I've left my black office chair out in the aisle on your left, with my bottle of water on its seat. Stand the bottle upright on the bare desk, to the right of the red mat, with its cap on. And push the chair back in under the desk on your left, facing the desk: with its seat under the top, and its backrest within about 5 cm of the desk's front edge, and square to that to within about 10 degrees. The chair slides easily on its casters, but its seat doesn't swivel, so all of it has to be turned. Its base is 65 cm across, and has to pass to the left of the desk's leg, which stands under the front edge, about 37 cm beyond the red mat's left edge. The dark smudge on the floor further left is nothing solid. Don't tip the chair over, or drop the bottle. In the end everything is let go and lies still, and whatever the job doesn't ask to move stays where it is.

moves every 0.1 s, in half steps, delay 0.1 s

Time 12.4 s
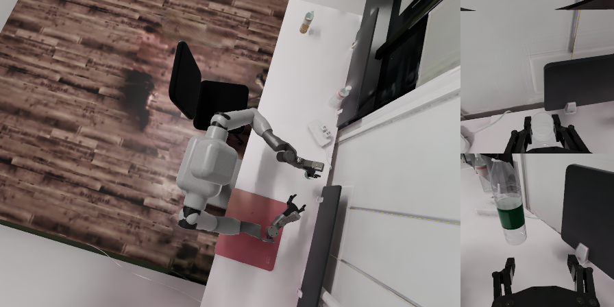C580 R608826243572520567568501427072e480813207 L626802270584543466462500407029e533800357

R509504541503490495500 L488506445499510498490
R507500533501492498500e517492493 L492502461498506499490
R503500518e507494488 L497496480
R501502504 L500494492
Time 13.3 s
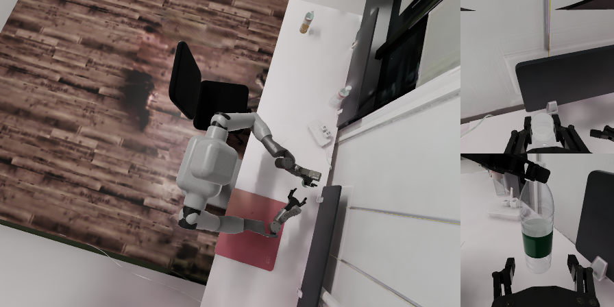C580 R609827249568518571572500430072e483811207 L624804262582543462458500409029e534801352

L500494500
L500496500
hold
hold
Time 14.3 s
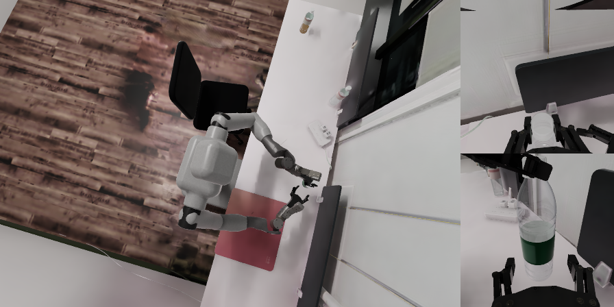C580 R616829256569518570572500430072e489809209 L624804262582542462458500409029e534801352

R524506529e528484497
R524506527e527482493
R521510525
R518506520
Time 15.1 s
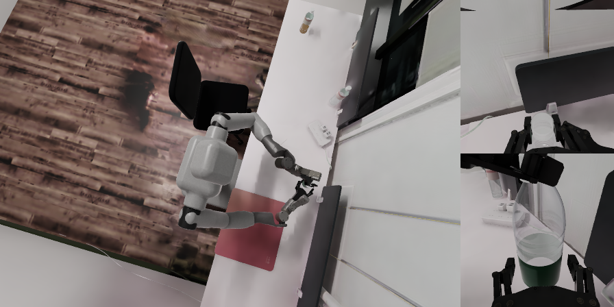C580 R623831264569517570571501430072e498805212 L624804262582542462458500409029e534801352

R507506513
R509506512
R507500511
R502498506500500500460
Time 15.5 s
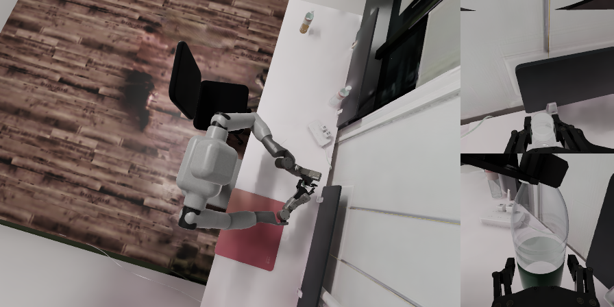C580 R624832265569518570572500430072e500803211 L624804262582542462458500409029e534801352

R499500504500500500460
R499500502500500500460e502496493
R499502502500500500460e504496493
R499502502499498498460
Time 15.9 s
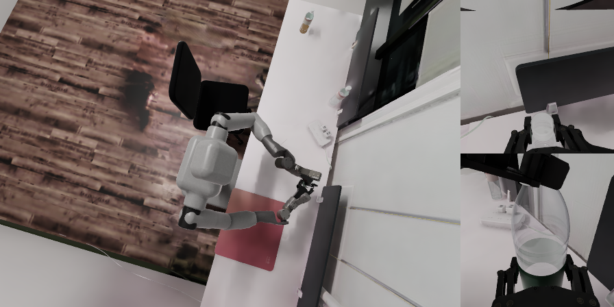C580 R625832265569518570571500430060e500803211 L624803262582542462458500409029e534801352

hold
hold
hold
hold
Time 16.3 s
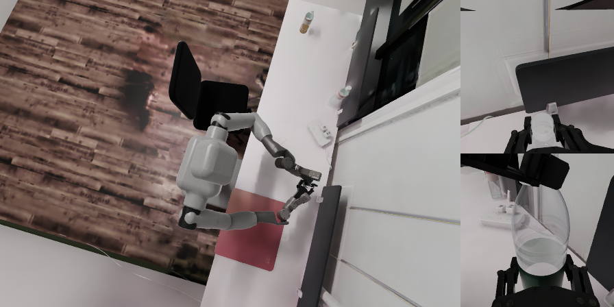C580 R625832265569517570572500430060e501802211 L624803262582542462458500409029e534801352

hold
hold
L500500500500500500523
L500500500500500500523
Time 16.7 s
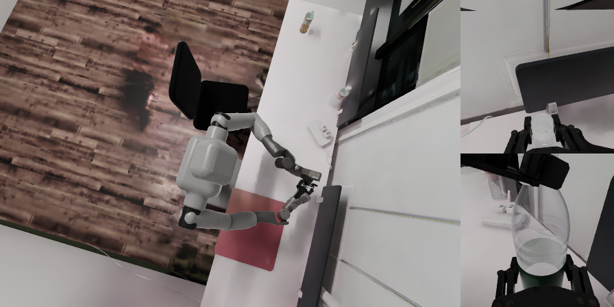C580 R624832266569517571572500430060e501802211 L624804262582542462458500409030e534801352

L500500500500500500520
R505492495
R505492495
R505492497
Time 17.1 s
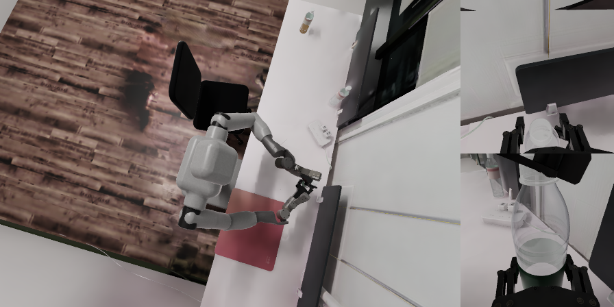C580 R624833266568518571572500431060e501802211 L624803262582542462458500409050e534801352

R503494497
R501496498 L491484504
L484464508
L478442518
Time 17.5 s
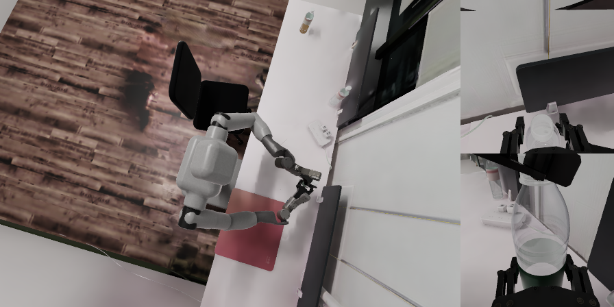C580 R624832266568517571572500431060e500803211 L623800263582543462458500409050e533801353

L477432529
R491500490500504500490 L489446569490494503500
R483502482e474512472 L503466605482488509500
R472504472501508502490e461516463 L510494632478484512500
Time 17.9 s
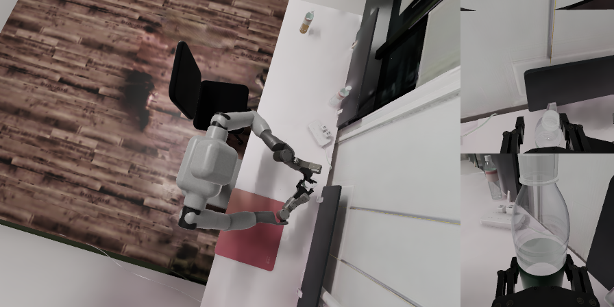C580 R623831264570516570570500429060e497804209 L620790275581543461461492408050e530801359

R465508468497508503490 L510504634476482512500
R455506462498510501490 L505520635479482514500
R453506454500512500490 L500524632481482513500
R450506445500514500490 L491532633483482513522
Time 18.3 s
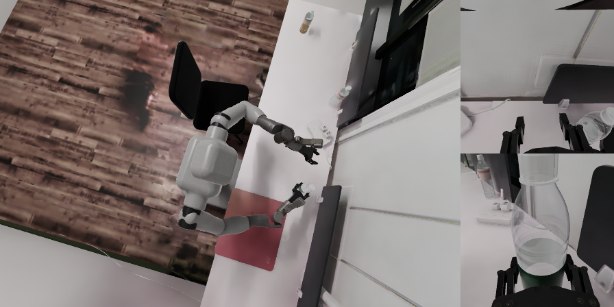C580 R616832255575518564565500424060e487808202 L621792301582544463473474407050e517800373

R450504443500514500490 L485536632484482510522
R449504441501514502490 L476538628490484509515e402502536
R449506441501516502490 L467540627492486508500e402504522
R451504439500516500490 L458538625494486508500
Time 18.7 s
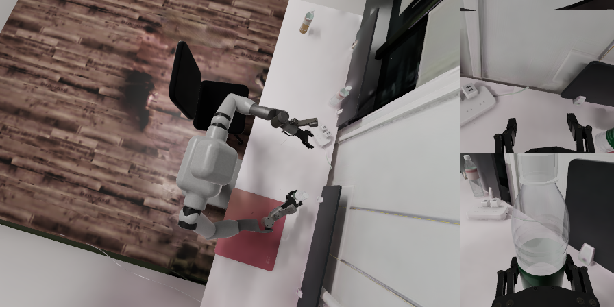C580 R606832243582517555556500417060e473811197 L617799326583546467484463408072e499799381

R451506439500514500490 L452536624496484507500
R452506436498516501490 L442532619500486506500
R452504436498516501490 L436530618502486506500
R453504438501514502490 L431524615503486503500
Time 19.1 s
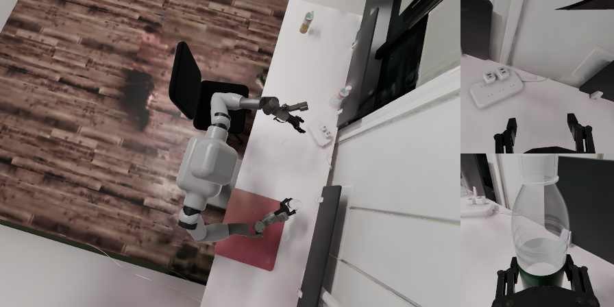C580 R597832231587517546547500412060e459811193 L606805350584549475494462408072e479799382

R456506435501516502490 L429520614503486503500
R458506435500516500490e442496499 L423516609503486505500
R458504435500514500490 L421512610505484505500e408462487
R457504433498514501490 L418508606505484503500e409454485
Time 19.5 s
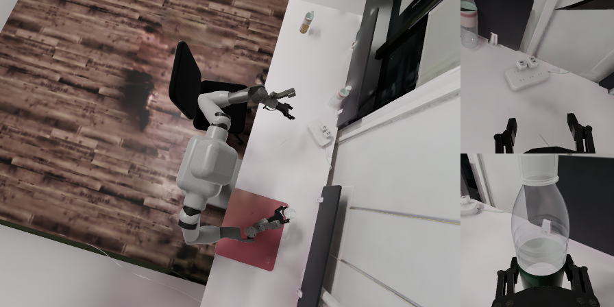C580 R589832217591517537537501407060e448810191 L592807371585551483504463407072e460795379

R457504433498516501490 L414506607505484505500
R458504435500516500490 L414502607505482505500
R458504435500516500490 L414500605505482503500
R459504432498516501490 L413496603503482503500
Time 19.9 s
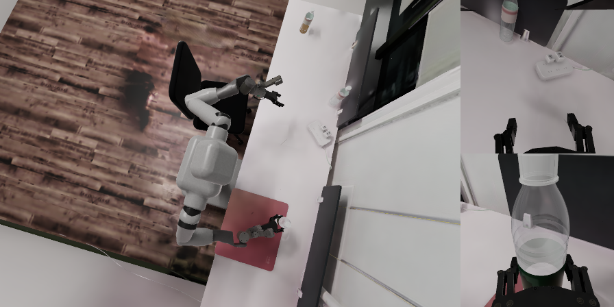C580 R581832203595517526526500403060e438807190 L575808392585552494514466407072e445787374

R457506433498516501490 L410494604503480505500e443454474
R457504433500514500490 L409492602502478506500e448454474
R457504433501514502490 L409490601501478504500
R459504432499516502490e464490512 L409488601501478502500
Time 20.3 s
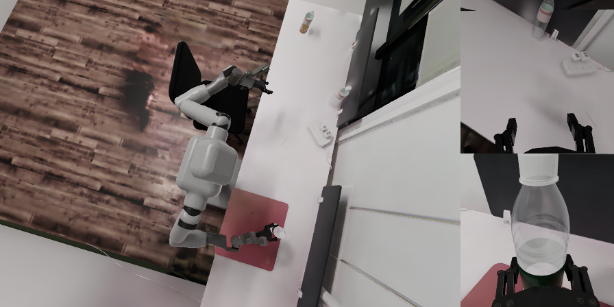C580 R573833190597517516516501401060e430804190 L558806412584554506528467410072e435779369

R459504432498516501490e465492515 L409486601501476502500
R458504435500516500490 L408484597501476502500
R458504435500514500490 L407484593501476502500
R458504435500516500490 L403486594499474502500
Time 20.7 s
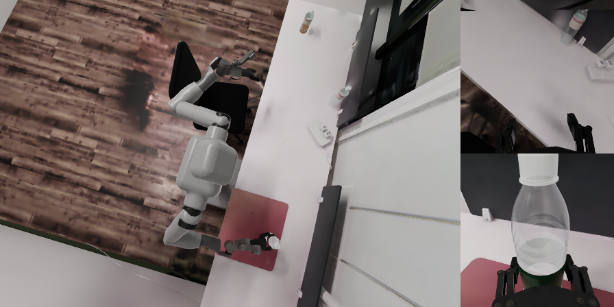C580 R565833176598517505505501400060e424801192 L539803431581555520542468415072e429774364

R457504431498516501490 L402484592499474502500
R457506431499516502490 L401482588499472502500
R459506430499516502490 L399482587498472501500
R459506430498516501490 L396484583498472501500
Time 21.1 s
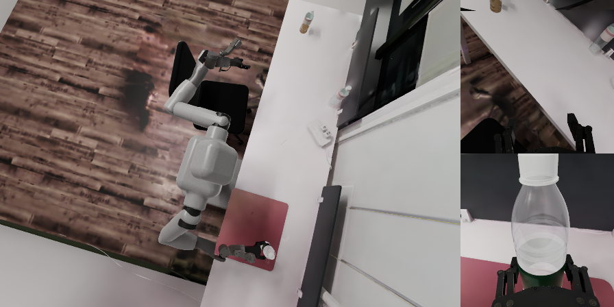C580 R557833163598518494494500400060e419799193 L520800449575556534558468425072e427770362

R457504431500516500490 L395484581498472501500
R457506431501516502490 L394484576498472501500e499502496
R457506431499516502490e488500516 L389484573498470501500e499504498
R457504431498516501490e490502517 L388484569499470498500
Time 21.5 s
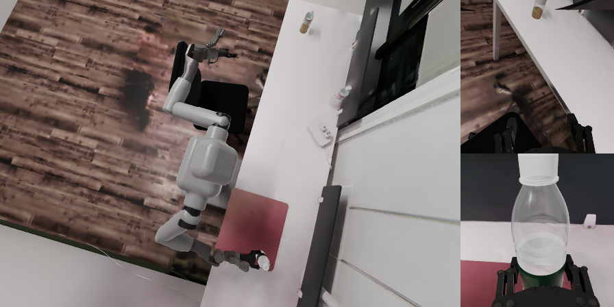C580 R549833149597518483483500402060e416797195 L498797465567557547572467439072e425769361

R457506433500516500490 L385486565501470498500
R457504433500516500490 L381488560502470499500
R457504433501514502490 L378490555502470501500
R457504433501514502490 L374492548505470503500
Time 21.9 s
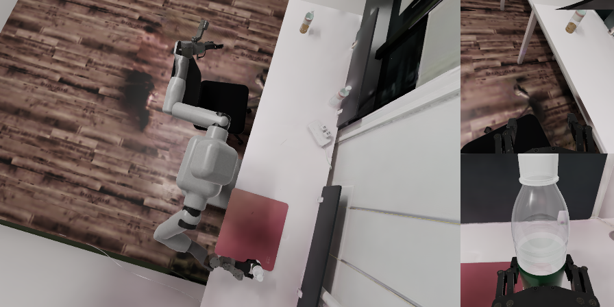C580 R541834135594517472472501404060e415797196 L475795477556556561583467454072e425768360

R457504433498516501490 L372494542505470503500e500508492
R457504433498516501490 L370498532505472505500e499512490
R457504431500516500490 L372500525507474502500
R457508431501516502490 L370504516507474504500
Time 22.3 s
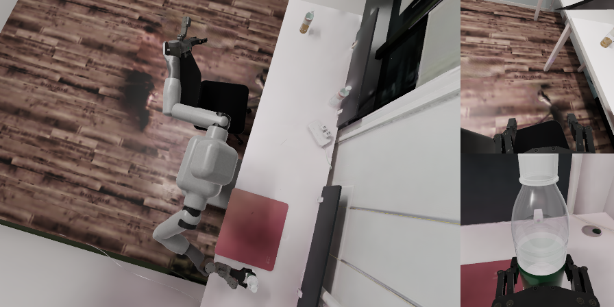C580 R533834122591517462461501408060e414797196 L449794484541555573591472470072e424768358

R459510432499514502490 L368506508506476509500
R463518439498510501490e515512500 L382506500507480511500
R468526448498508501490e519516501 L395506494506482509500e500516485
R473532462500506500490 L419510492504488507500e503524489
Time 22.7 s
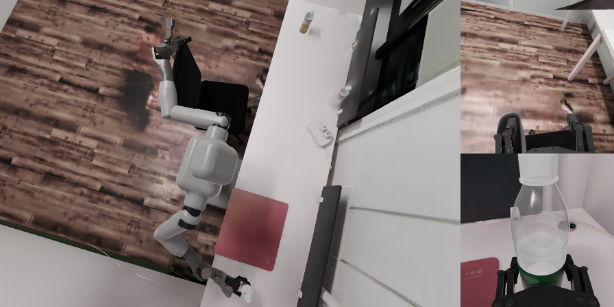C580 R525838110587518455454500411060e416798196 L424795485525554581597480483072e423768354

R478530473 L438508492505490503500
R485526481 L455504493505492503500
R493524487 L465504495503494503500
R499514496 L485502498
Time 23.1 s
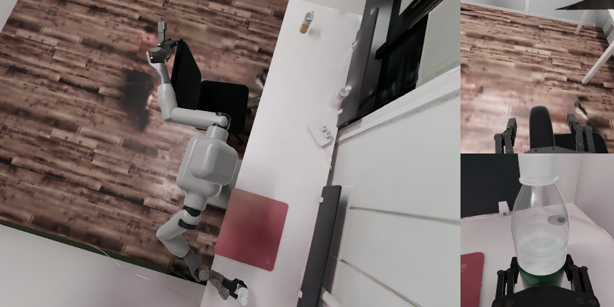C580 R522843106587518454453500412060e418800195 L414796484519552583598483488072e423771353

R500504500 L496502499e505508503
Le505508505
L504500501
hold
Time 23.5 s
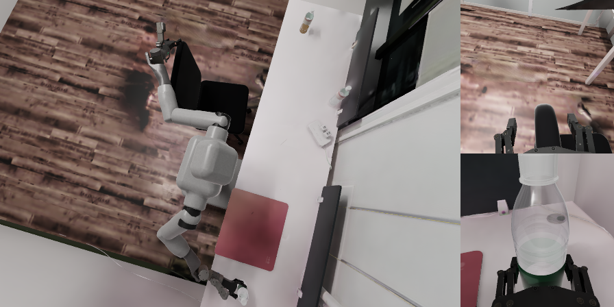C580 R522844105587518454453500412060e419800195 L413797483518552584598484489072e423771352

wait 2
R500506500
R500512500
R500514500
R502514499
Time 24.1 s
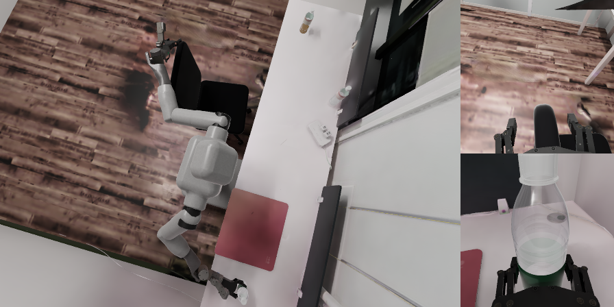C580 R522845106587518454453500411060e420800195 L414797483519552583598483488072e423771352

R500516500
R500514500
R501514502
R501516502
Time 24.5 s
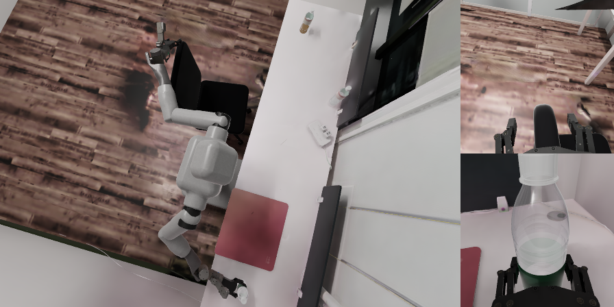C580 R522847105587518454454499411060e421801194 L414797483519552583598483488072e423771353

R501514502
R500514500
R500518500
R499520502
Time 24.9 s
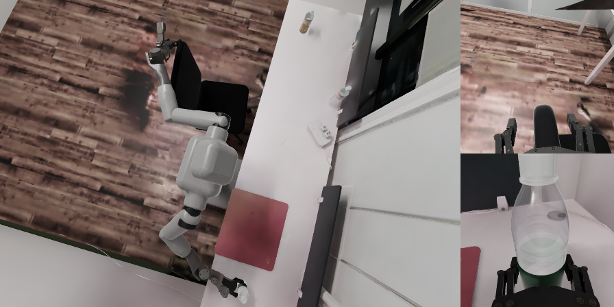C580 R522848105587516454454499411060e422802194 L414797483519552583598483488072e423771353

R497526503
R500500500500500500490
hold
hold
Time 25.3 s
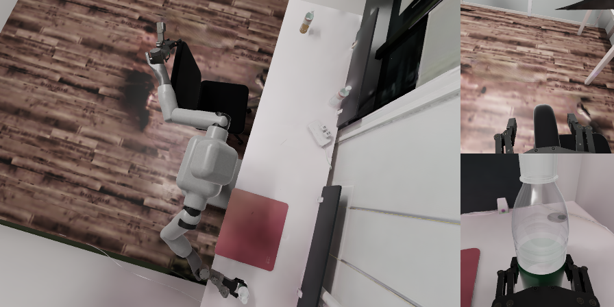C580 R523848105588516455454499411060e423802194 L414797483519552583598483488072e423771353

R498504499
R498504499
R498504499500500500514 L504516499494502500500
R499502498500500500513 L508532498490502501500
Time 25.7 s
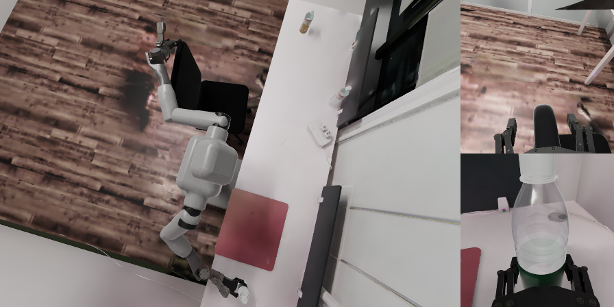C580 R523848105588516454454499411061e423802194 L414798483519553583598483488072e424771353

R499502498500500500511 L512550497485502504500
L514562496482502503500
R480502511 L514564498482502503500e513510526
R462498522 L512560497482502503500e515512525
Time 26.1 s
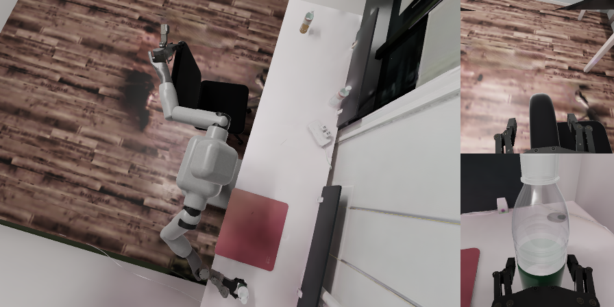C580 R522848105588515454454499411071e421801195 L416809482519563575598484489072e425772356

R442494530 L514544498487502499500
R434490534 L508532498492502500500
R442492532 L503524497494502502500
R446482531 L502514499496500501460
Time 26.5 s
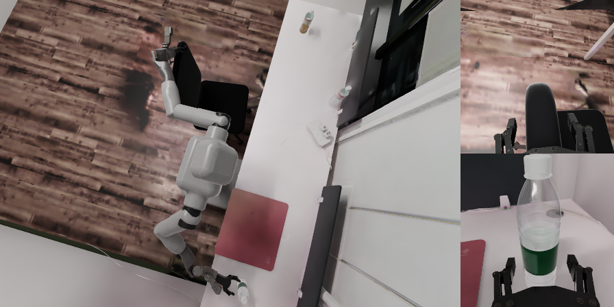C580 R511846111588516454454499411071e413798201 L418815482520567571598483488072e426773359

R447470528 L500508500498500501460
R451470525 L499508498498500501460
R464480520 L503508497498500501460
R475482515 L503508497498500501460
